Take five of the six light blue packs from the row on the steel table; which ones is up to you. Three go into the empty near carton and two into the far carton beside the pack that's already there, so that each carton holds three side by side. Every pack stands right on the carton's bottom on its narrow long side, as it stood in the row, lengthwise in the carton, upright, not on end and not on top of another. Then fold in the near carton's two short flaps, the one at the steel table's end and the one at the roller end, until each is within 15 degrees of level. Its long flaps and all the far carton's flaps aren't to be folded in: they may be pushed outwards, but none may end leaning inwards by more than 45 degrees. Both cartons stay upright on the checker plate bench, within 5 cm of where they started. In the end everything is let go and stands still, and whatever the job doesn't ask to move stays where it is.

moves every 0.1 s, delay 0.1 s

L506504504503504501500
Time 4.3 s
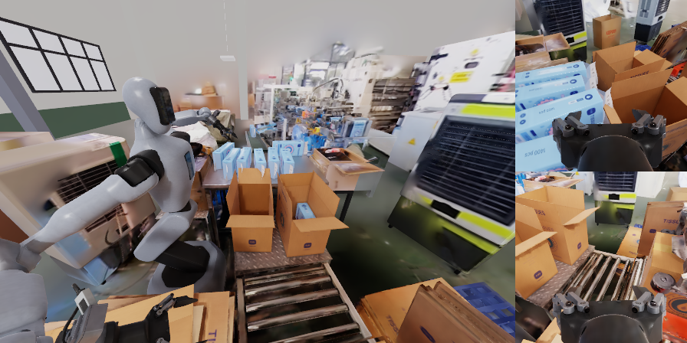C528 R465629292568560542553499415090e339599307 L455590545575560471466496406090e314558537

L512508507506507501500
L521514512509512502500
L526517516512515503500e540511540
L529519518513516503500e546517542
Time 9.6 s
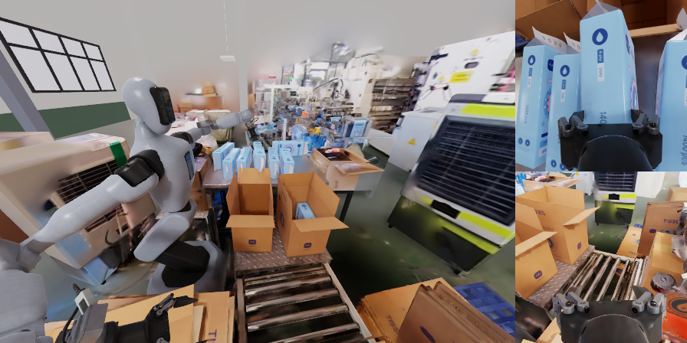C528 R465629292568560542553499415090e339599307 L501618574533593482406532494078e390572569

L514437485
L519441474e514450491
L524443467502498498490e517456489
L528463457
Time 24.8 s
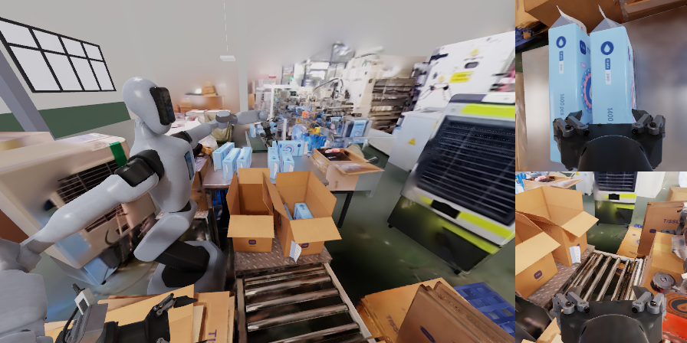C528 R465629292568560542553499415090e339599307 L532623584529594484405530503088e431556551

hold
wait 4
L502511500
L504521499
L502527499
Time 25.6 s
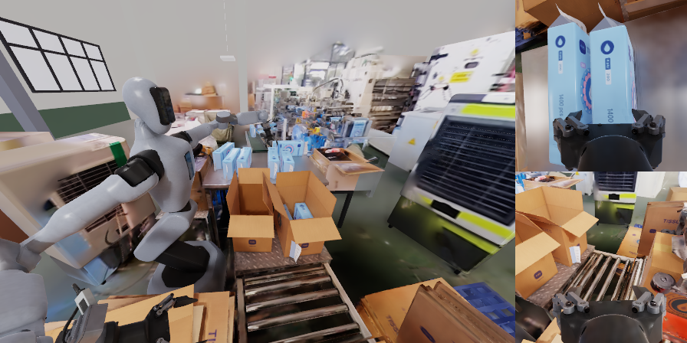C528 R465629292568560542553499415090e339599307 L533625584530594484405530503088e431557551

L501527500
L500526501
L499524503
L499516503500500497500
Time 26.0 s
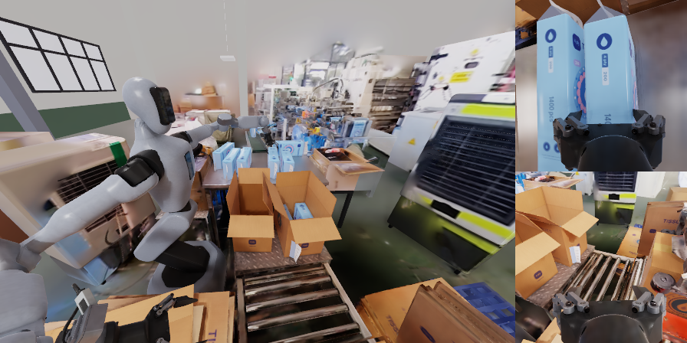C528 R465629292568560542553499415090e339599307 L534635583530594483405530503088e432560551

L499509502500500495500e480499514
L497503500500500497500
L499499498
L500498499500500500460
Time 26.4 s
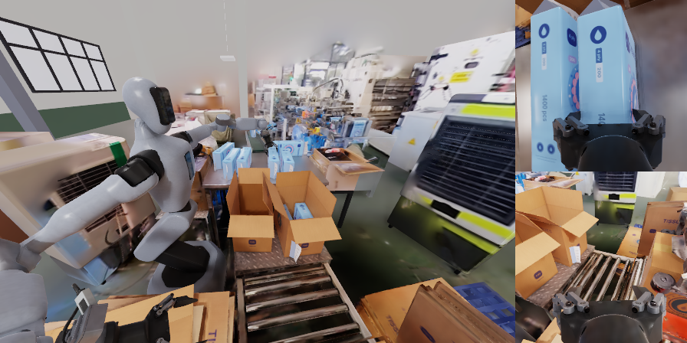C528 R465629292568560542553499415090e339599307 L534639584533593483406534503089e428561554

L500499502500499500460
L499500502500499500460
L500500502500499500460
L500500501500500500460
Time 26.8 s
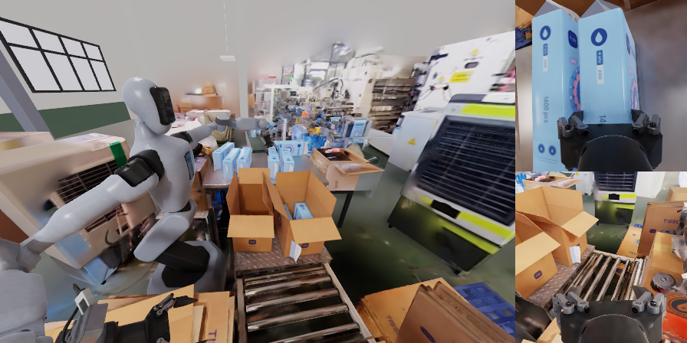C528 R465629292568560542553499415090e339599307 L534639583534593483406535503079e428561554

L500500501500500500460
hold
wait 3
L497487500
L494475500
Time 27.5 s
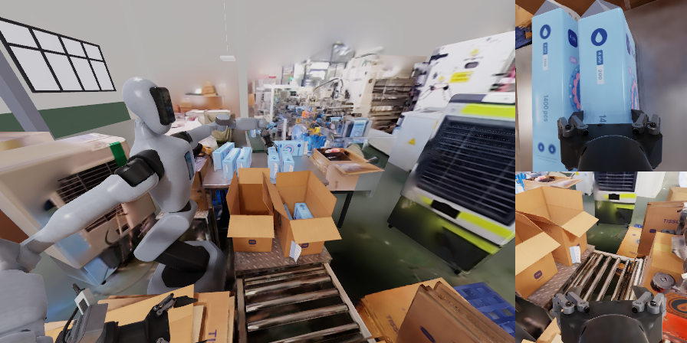C528 R465629292568560542553499415090e339599307 L533638584533593483406534503079e427560555

L492455500
L492443499
L494437494
L495437490
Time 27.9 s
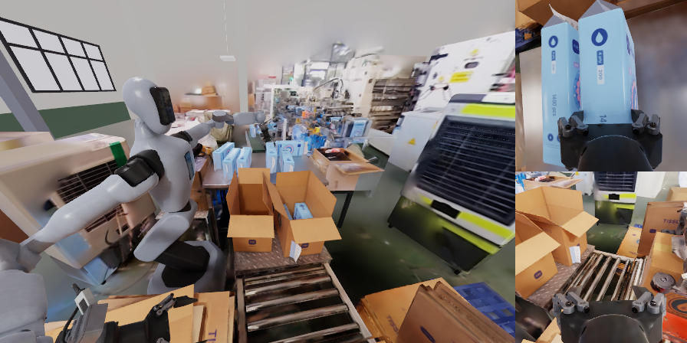C528 R465629292568560542553499415090e339599307 L528623584531594484405532503078e422555556

L499437480
L502439472500499497490
L509448459
L514455448499500498490
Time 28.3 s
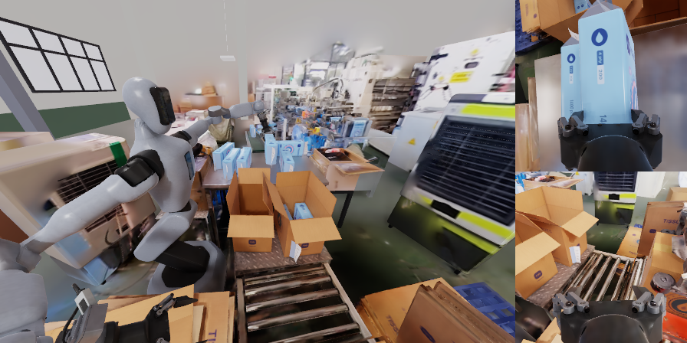C528 R465629292568560542553499415090e339599307 L526602577532593485405533501078e418547556

L519469440500500499490
L522478437500499499490e507476485
L524488435e511477482
L523493437501499499490
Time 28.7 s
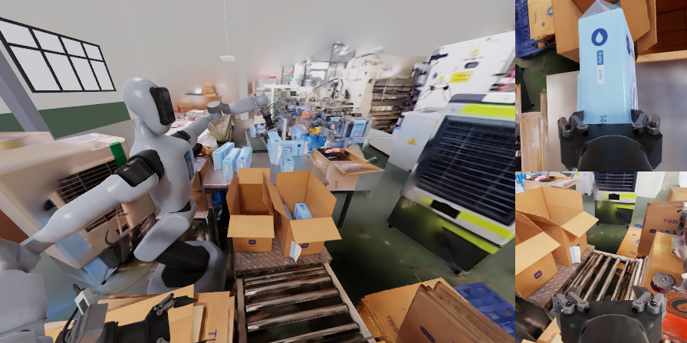C528 R465629292568560542553499415090e339599307 L534592554533593485406533498078e420539551

L523497438500498500490
L524497436
L526497435500499499490
L525497436500498500490
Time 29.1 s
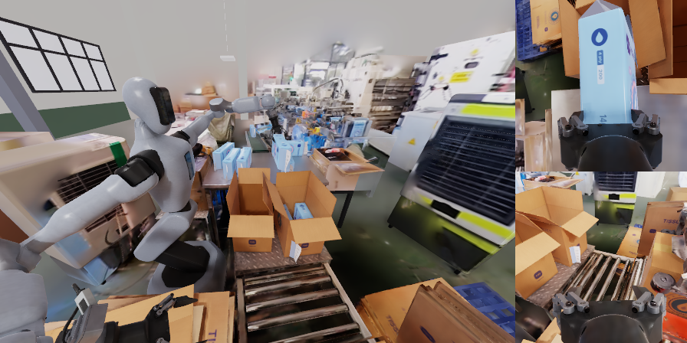C528 R465629292568560542553499415090e339599307 L543593529532594486405532495078e428534543

L525498435
L526497436500499499490
L526497438499498499490
L526496438499498499490
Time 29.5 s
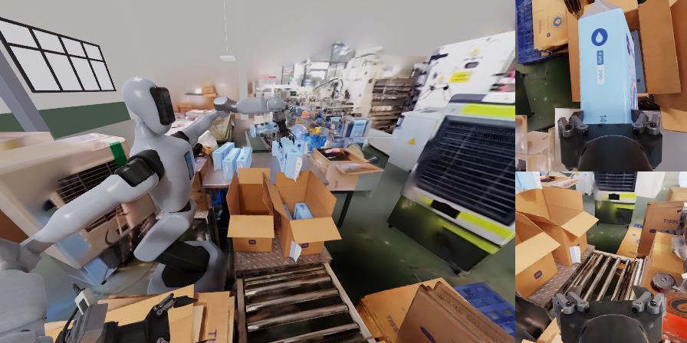C528 R465629292568560542553499415090e339599307 L553594504531594488405531493078e440531530

L526496438500498499490e527497453
L526496438500498499490e527500448
L526497442500498499490
L525497445499497500490
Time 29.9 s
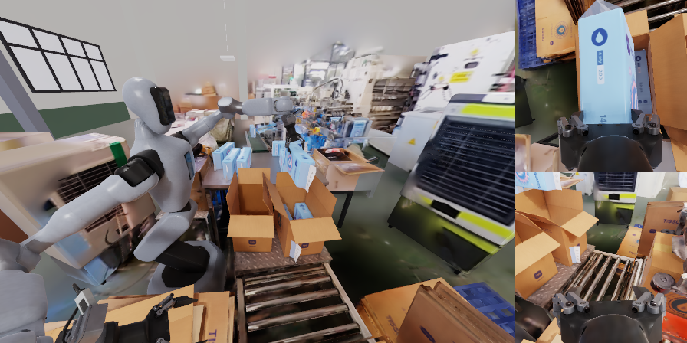C528 R465629292568560542553499415090e339599307 L562594478531594488405530491078e451532511

L521495456
L517494466
L510494487
L505494496
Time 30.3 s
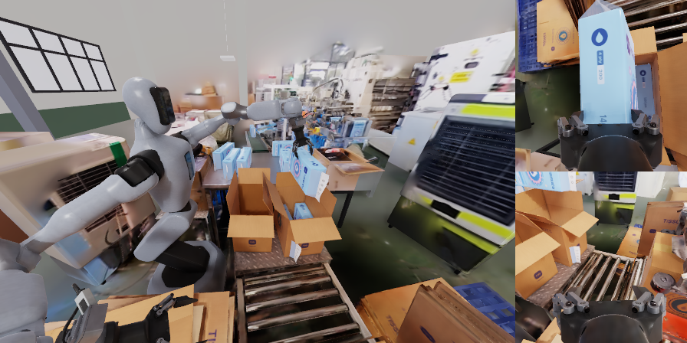C528 R465629292568560542553499415090e339599307 L569595461531595489405529489078e459536494

L502494501
L502495500
L501495500
L501495500
L501496499
L501496500
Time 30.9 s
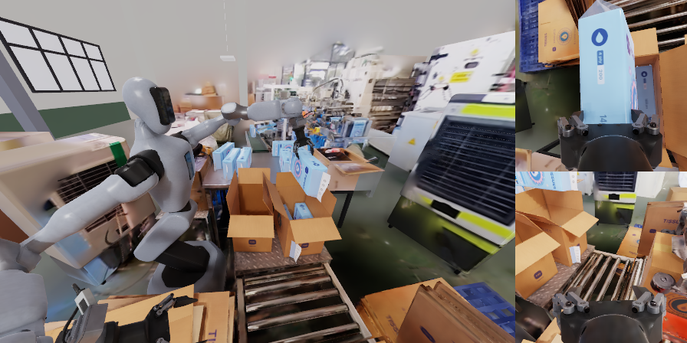C528 R465629292568560542553499415090e339599307 L570595461531594488405530488078e459537493

L501497500
L501498501
hold
hold
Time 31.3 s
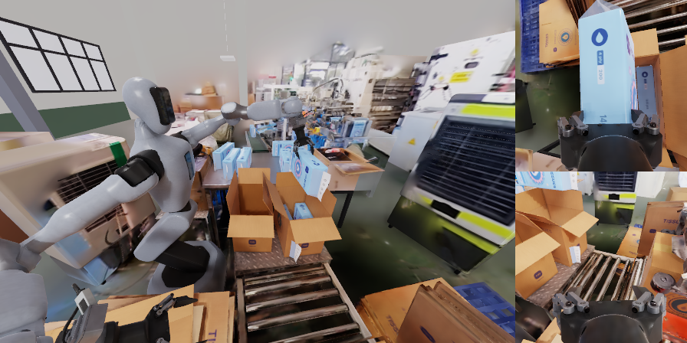C528 R465629292568560542553499415090e339599307 L570594461531594488405530488078e459537493

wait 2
L500514500501499499490
L500528500
L496545499
L497555499501501500490
L497561500
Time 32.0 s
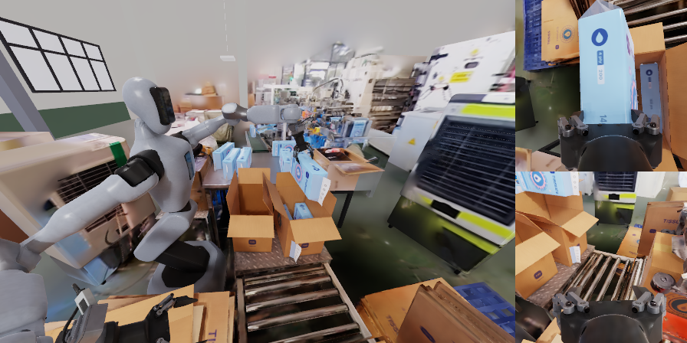C528 R465629292568560542553499415090e339599307 L571605462535593490407533488078e459539498

L497560500
L499558499
L500557500
L498553500
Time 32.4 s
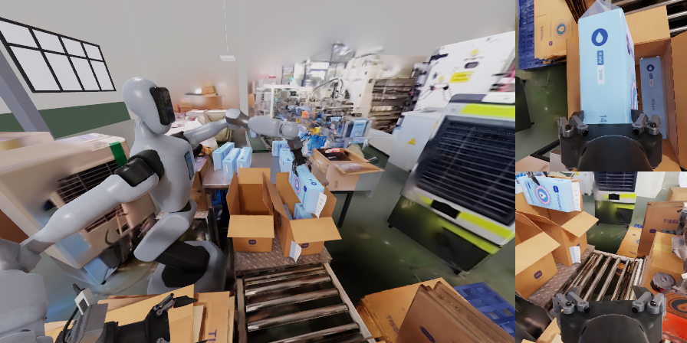C528 R465629292568560542553499415090e339599307 L572627462535593490407534488078e461547502

L497550499
L497555498
L496563498
L495568498e507541501
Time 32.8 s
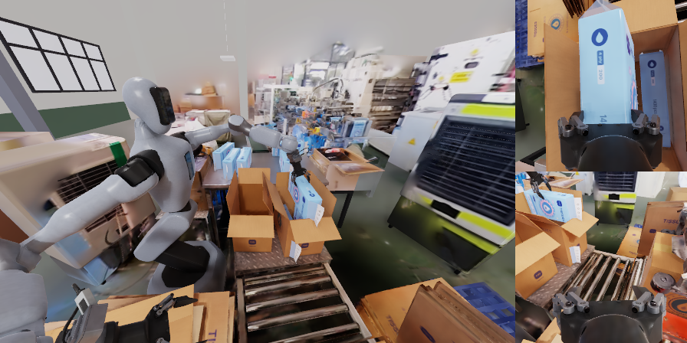C528 R465629292568560542553499415090e339599307 L573647463535593490407534488078e464557503

L496568498e506544498
L497555498
L497543498
L499521497
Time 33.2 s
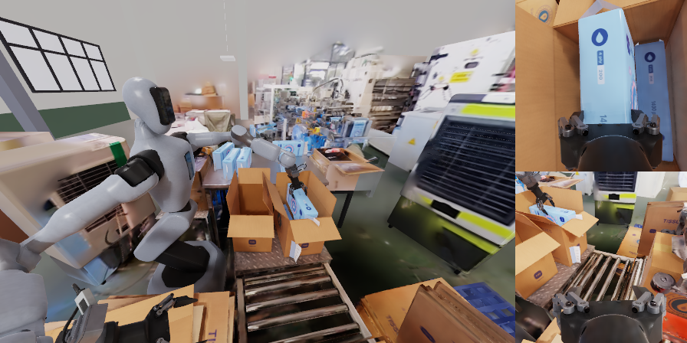C528 R465629292568560542553499415090e339599307 L572670463534594490406533488078e466571502

L498508497
L499501498
L499501498
L499501498
L499501498
L499501498
L499501498
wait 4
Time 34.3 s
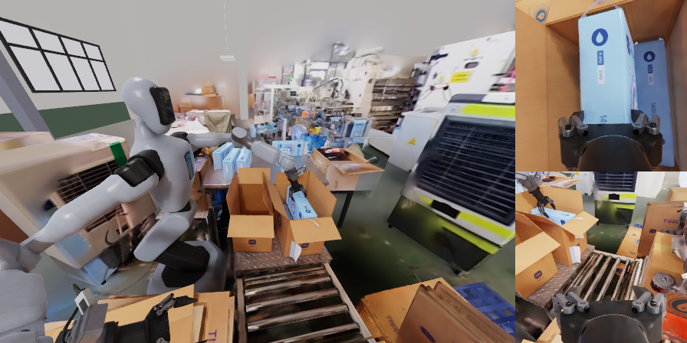C528 R465629292568560542553499415090e339599307 L572674462534594490406533488078e466574501

L500507500
L499513500
L499517500
L500517501
L501523501
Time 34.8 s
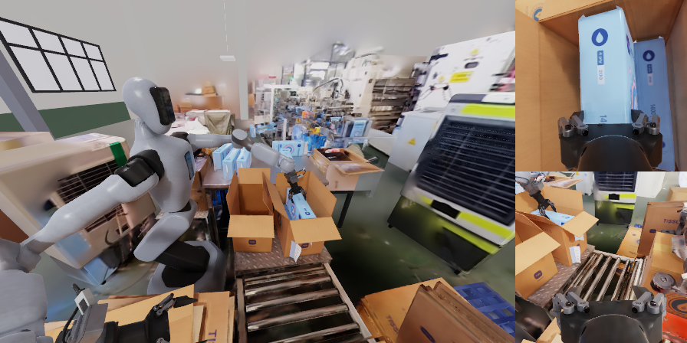C528 R465629292568560542553499415090e339599307 L571679462534594490406532488078e466577500

L500530502
L499537502
L499540503
L499540504
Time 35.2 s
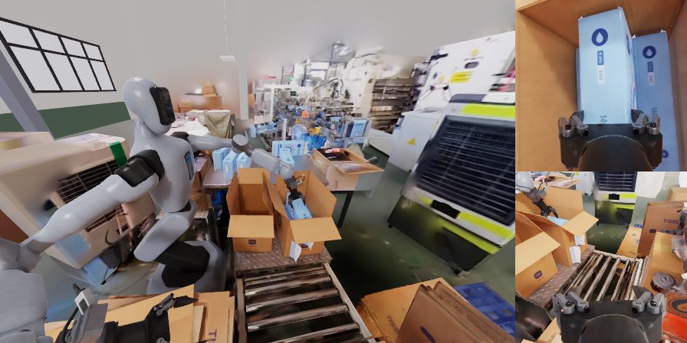C528 R465629292568560542553499415090e339599307 L572691461534593489406533488078e466585496

L499537504
L500530504501499499490
L500524504
L500520503
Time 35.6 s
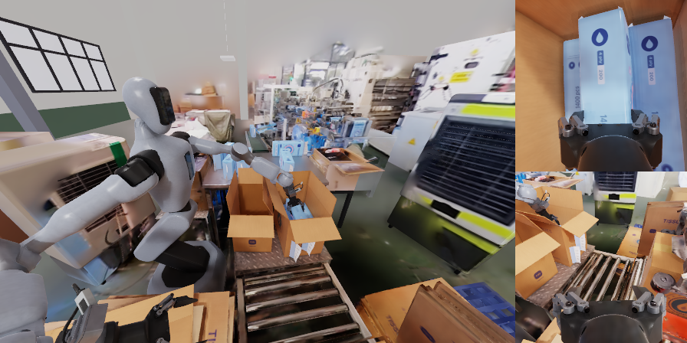C528 R465629292568560542553499415090e339599307 L571704461534593490406533488078e465596490

L500519504
L499519504501500499490
L499520505e495517490
L499513504
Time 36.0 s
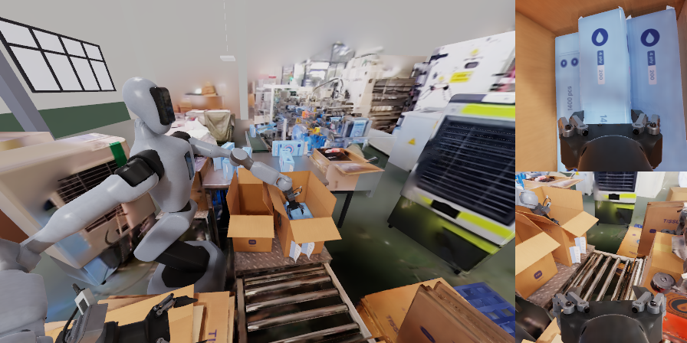C528 R465629292568560542553499415090e339599307 L571711461536593490407534489078e463602484

L499506503e499502502
L499502503e501497507
L499502503e501496508
L499502503e502496509
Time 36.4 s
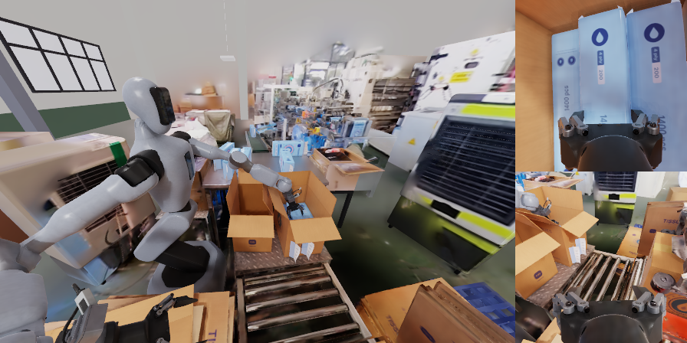C528 R465629292568560542553499415090e339599307 L571713462536593490407535488078e462606481

L499501503e502496509
L499501502e502495510
L499501502e502495509
L499501502e502495509
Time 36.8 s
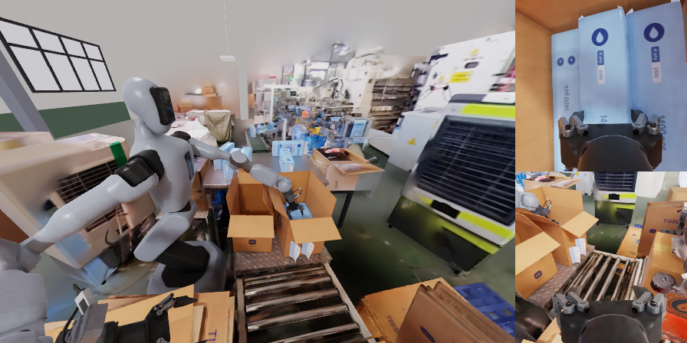C528 R465629292568560542553499415090e339599307 L571713462536593490407535488078e462606481

L499501502e502495509
Le502495509
Le502496508
Le502496508
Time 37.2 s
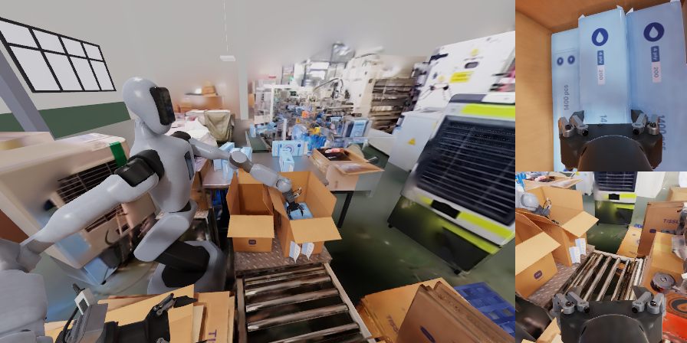C528 R465629292568560542553499415090e339599307 L571714462536593490407535489078e462606481

Le502496508
Le502496508
Le502496507
Le502496507
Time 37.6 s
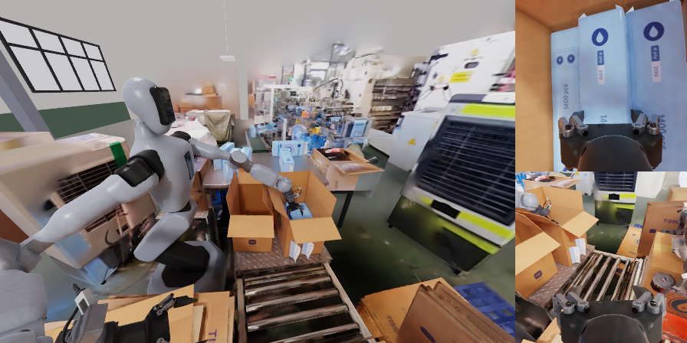C528 R465629292568560542553499415090e339599307 L571714462536593490407535488078e462605482

L500500499500500499514e501496507
L500500499500500499506e501496507
hold
L499501499
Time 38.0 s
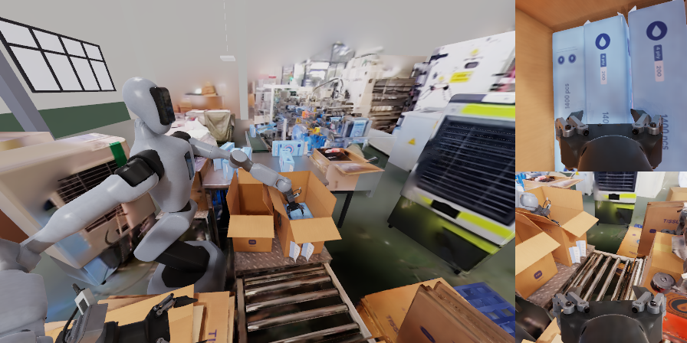C528 R465629292568560542553499415090e339599307 L572713463537593491407536488084e463605483

L498502498
L498502497
L497489497
L496477497
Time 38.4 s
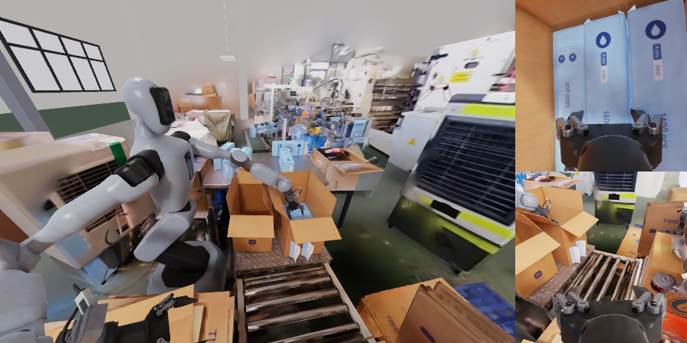C528 R465629292568560542553499415090e339599307 L571713463537593491407535488083e463603485

L498458496499501501500
L500447496498501502500
L503435496498501502500
L504429499499500503500
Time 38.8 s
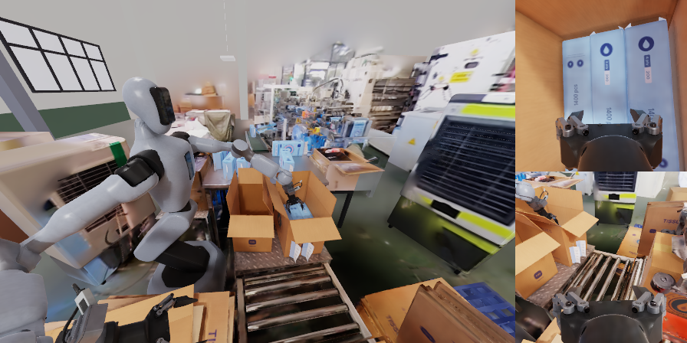C528 R465629292568560542553499415090e339599307 L569698463533594490406532488083e466589496

L504426499499500503506
L504426501499500501506
L503427504499500499505
L501427504
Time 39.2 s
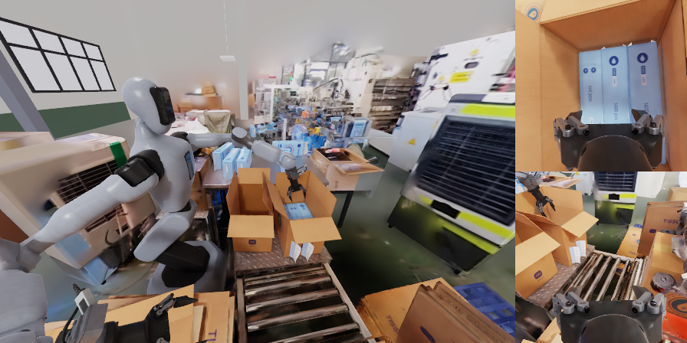C528 R465629292568560542553499415090e339599307 L569670463528595489404527488088e466572501

L500428506
L500428509
L499432522502500497500
L499436533503500497500
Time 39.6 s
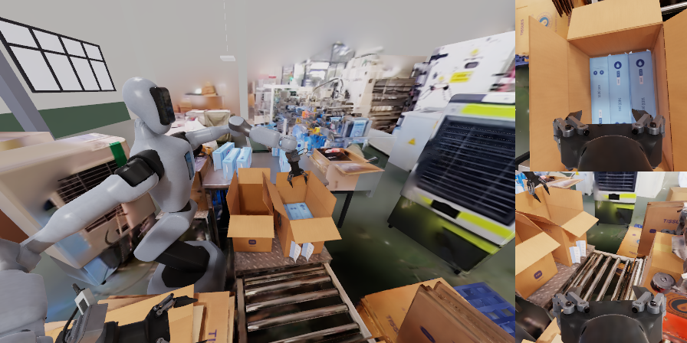C528 R465629292568560542553499415090e339599307 L567643466528595489404527489088e462556508

L497452548504500498500
L498463558505500498500
L497480566506500499500
L498488568507500498500
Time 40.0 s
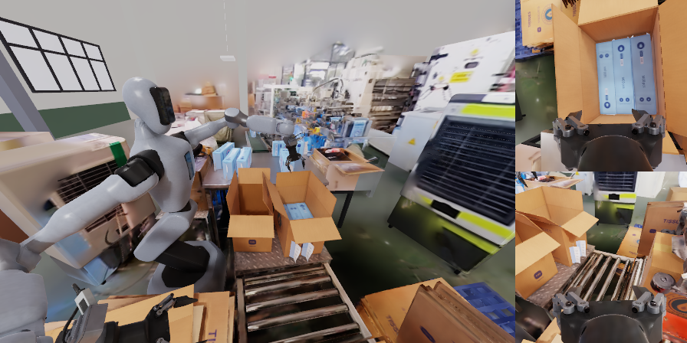C528 R465629292568560542553499415090e339599307 L565626486530595494405529491088e456546516

L497495570507500499500e487501526
L496496569506500500500e488504523
L498497566505500499500
L498498569506500499500
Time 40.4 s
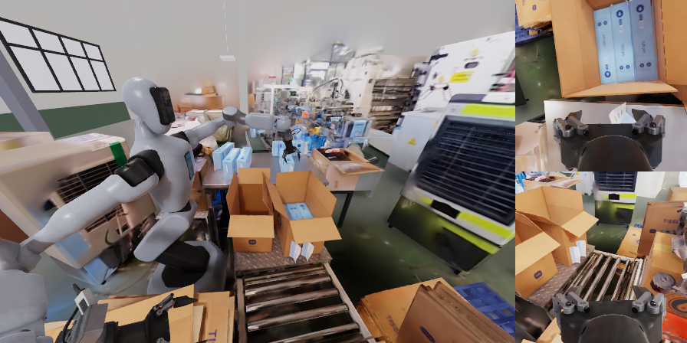C528 R465629292568560542553499415090e339599307 L563624513530595503405530495088e451546525

L497497571507500499500
L497496571507500499500
L497497570506500499500
L497498571506499499500
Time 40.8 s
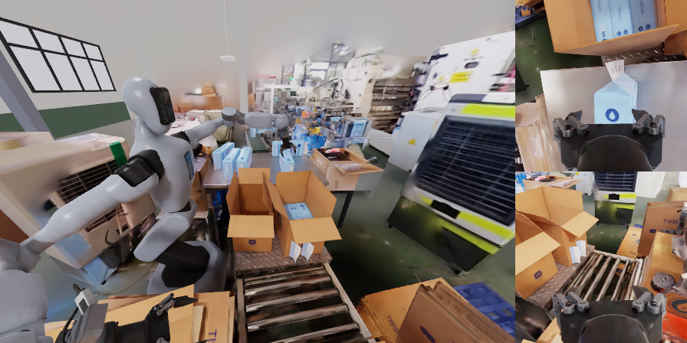C528 R465629292568560542553499415090e339599307 L562624541530595512405530500088e448547531

L496499571507499500500
L497498569507499500500
L497498556505499499500
L498499543504499499500
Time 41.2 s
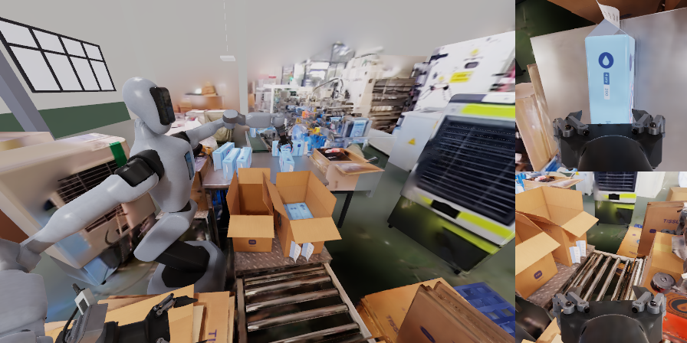C528 R465629292568560542553499415090e339599307 L560623567529593520404530503088e448551532

L500499523
L501499509
L502498500
L502499500
